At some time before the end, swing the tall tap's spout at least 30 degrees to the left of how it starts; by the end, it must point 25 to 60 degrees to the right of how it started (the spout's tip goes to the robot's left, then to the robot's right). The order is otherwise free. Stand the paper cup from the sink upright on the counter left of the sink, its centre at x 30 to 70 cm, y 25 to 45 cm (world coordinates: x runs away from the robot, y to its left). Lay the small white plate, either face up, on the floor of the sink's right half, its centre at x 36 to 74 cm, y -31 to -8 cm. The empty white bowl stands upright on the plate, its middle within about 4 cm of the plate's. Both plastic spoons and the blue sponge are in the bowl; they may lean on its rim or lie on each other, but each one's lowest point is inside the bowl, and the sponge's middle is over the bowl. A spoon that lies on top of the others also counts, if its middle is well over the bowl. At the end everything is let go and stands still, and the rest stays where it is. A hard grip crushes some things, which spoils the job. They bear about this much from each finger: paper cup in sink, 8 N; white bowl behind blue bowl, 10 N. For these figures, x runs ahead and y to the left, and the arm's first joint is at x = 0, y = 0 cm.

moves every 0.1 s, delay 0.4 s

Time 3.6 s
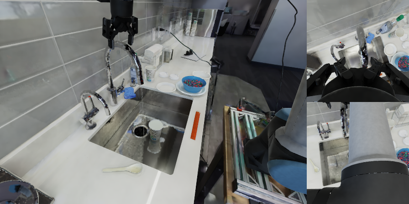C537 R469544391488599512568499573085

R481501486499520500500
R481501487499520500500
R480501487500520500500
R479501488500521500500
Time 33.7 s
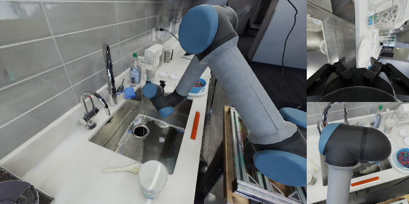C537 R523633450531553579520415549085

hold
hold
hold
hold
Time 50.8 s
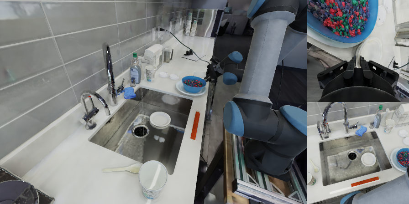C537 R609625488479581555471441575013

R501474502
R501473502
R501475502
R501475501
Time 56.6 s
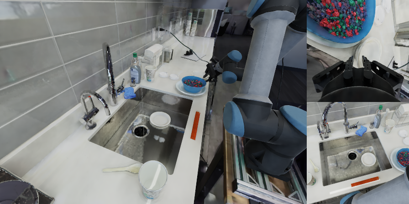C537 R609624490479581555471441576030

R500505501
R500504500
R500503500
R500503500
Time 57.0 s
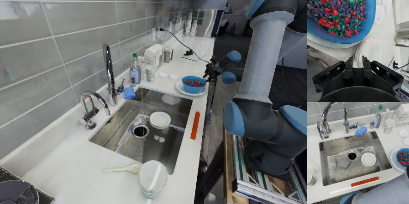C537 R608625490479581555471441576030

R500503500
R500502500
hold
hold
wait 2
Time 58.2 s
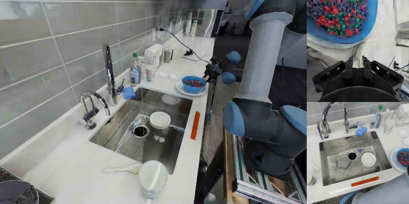C537 R608626490479581554471442576030

R499497501513500505500
R499493501513500505500
R500490500510500504500
R500485500506500503500
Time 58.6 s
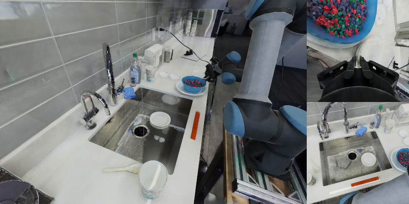C537 R608626491479581555471441575013

R501482499503500501500
R501483500
R501487500
R501491500
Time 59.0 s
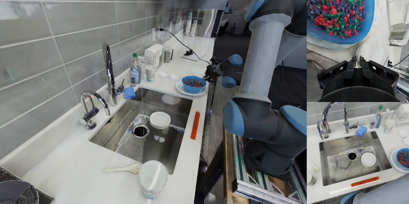C537 R608624491476574563473433569013

R501495500
R501497500
R501498500
R501498499
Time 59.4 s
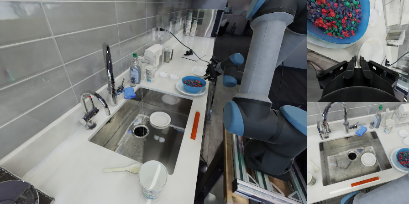C537 R608621491475573564473432568013

R501498499
R501499500
hold
hold
hold
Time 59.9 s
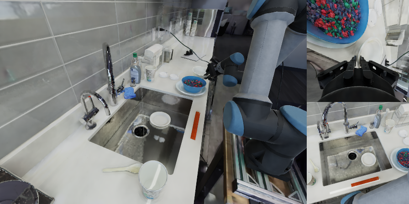C537 R608620491475573564473432568013

R501494500
R501488500
R500482500
R500479500
R500477500
R500477500
R500476500
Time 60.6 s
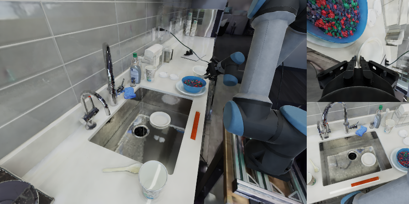C537 R608618491476573564473432568013

R500476500
R500475501
R500475501
R500475501
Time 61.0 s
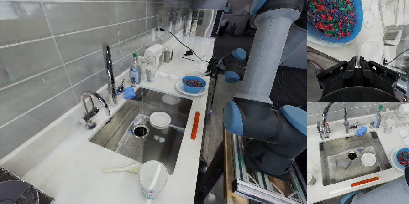C537 R608613491476573564473432568013

R500475501
R500481501
R500487501
R500492501
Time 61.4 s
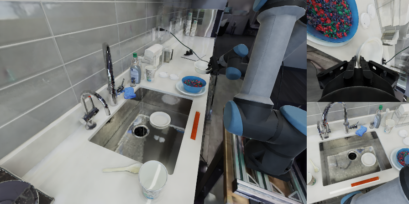C537 R608607491476573563473432568013

R500496501
R500498501
hold
hold
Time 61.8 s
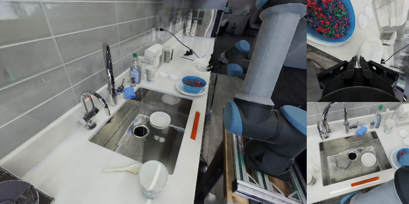C537 R608603490476573563473432568013

hold
hold
R493501498
R475501492498501500500
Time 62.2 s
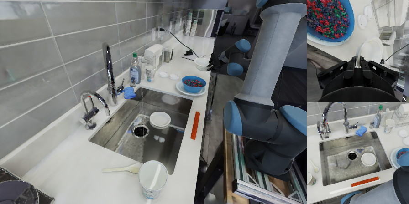C537 R608602491476573564473432568013

R449501481496502500500
R419500466493503500500
R393497448492505499500
R410497454494504499500
R397495439494505498500
R390493422495507497500
R411494434497506498500
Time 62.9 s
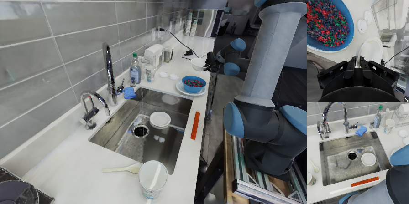C537 R595602486477575561474434571013

R405490417498507498500
R405487402500508498500
R426489419501506499500
R427486406503507499500
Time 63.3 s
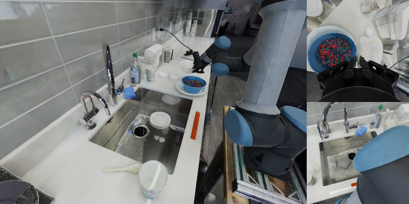C537 R570601471481579559477438575013

R433483400504507500500
R438481394506507501500
R447480395507507502500
R459482407507506503500
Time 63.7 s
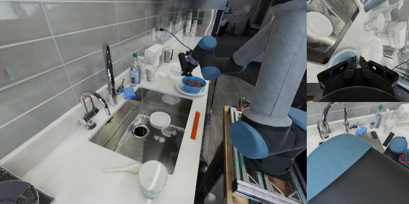C537 R551598454485579559480439577013

R472486429506504503500
R484491453504503502500
R492495472502501501500
R496497485
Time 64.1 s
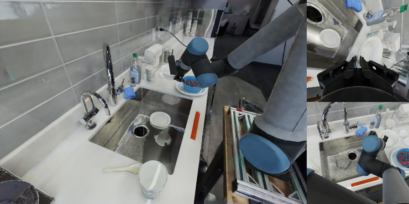C537 R534593427489576564485435574013

R499499492
R500500495
R500501497
R500501497
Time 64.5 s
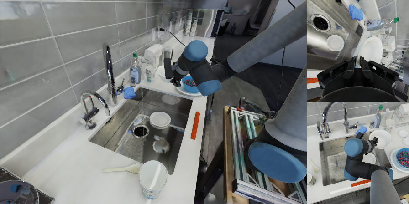C537 R530591417489574567488432573013

R500501498
hold
hold
hold
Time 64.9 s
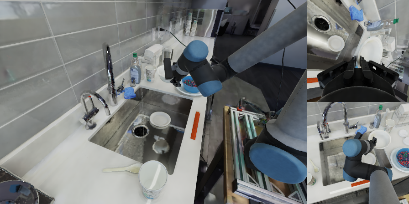C537 R530591415489574567488432573013

hold
R499503502500501500500
R496510503499504501500
R491522505497508501500
R484536507495513501500
R478551509494517501500
R473566509493522501500
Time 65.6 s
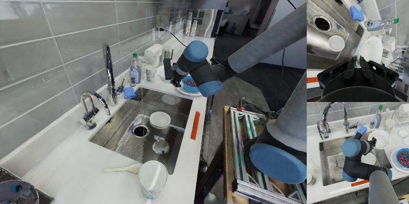C537 R530591415489574567488433573013

R470579507493525500500
R469590504495528500500
R469599499497529499500
R471604495499529498500
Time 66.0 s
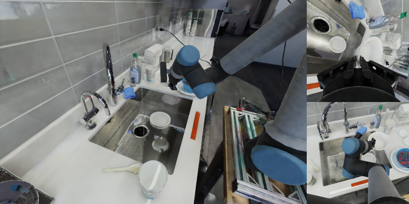C537 R527599416494576565495435576013

R474606490501528498500
R478604487504526497500
R483598484505523497500
R487588484506520497500
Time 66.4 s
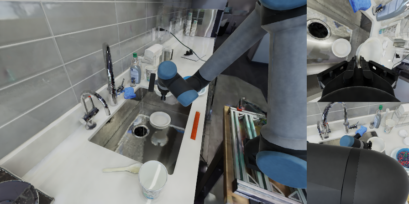C537 R519622417510579560515439578013

R491573485506516497500
R494554488505511498500
R497536492504507499500
R498521495502504499500
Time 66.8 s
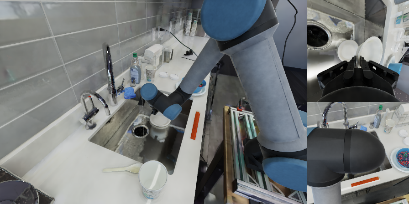C537 R514646414525577558530437571013

R499512498
R500506499
R500504500
R500503500
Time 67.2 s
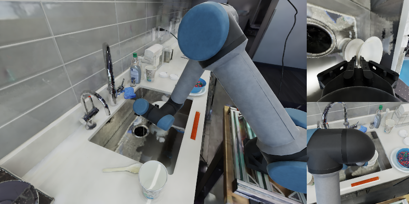C537 R513658411531575559535433566013

R500502500
hold
hold
hold
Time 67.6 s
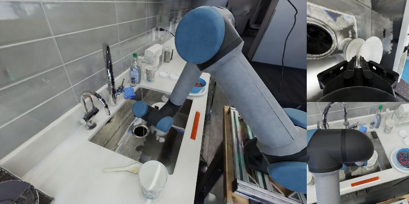C537 R513660411532574559536433565013

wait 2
R500508500497500502500
R499523500491500505500
R499530499488500507500
R499526500489500506500
R500519500492500505500
R500511501496500503500
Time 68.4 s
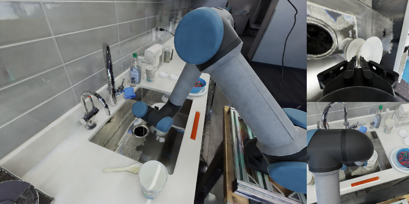C537 R513661411532575558536434566013

R500505501
R501503501
hold
hold
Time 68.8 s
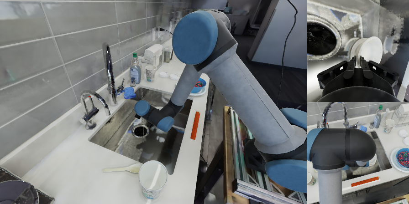C537 R512667411528581551539442572013

hold
hold
R499495497500500500516
R497490493500500500516
